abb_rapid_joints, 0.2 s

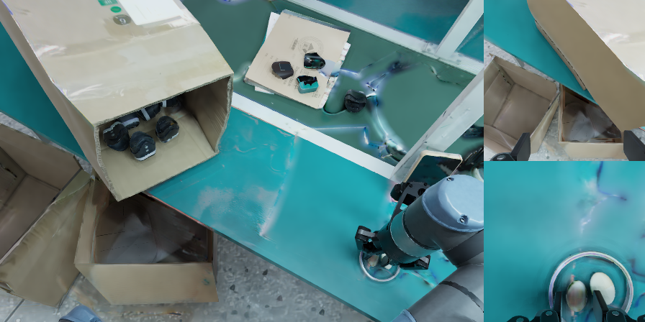R joints -62 -65 -156 -48 90 57, 253 -319 20, 0 0 -100, -48 -88 0, 33. L joints -45 -52 -110 -86 71 42, 368 361 419, 48 2 -88, 0 -100 -2, 88. Camera 97 -16 756, 47 -5 -88, -6 -100 3
T_ROB_R: MoveAbsJ [-61.8,-65.1,-156.5,-48.3,90.3,56.8], vmax, fine, tool0;
T_ROB_R: g_MoveTo 32.7;
T_ROB_L: MoveAbsJ [-44.8,-52.3,-110.2,-86.1,71.1,41.7], vmax, fine, tool0;
T_ROB_L: g_MoveTo 87.6;

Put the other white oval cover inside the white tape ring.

T_ROB_R: MoveAbsJ [-61.9,-62.8,-155.0,-52.0,90.3,56.7], vmax, fine, tool0;
T_ROB_R: g_MoveTo 60.4;
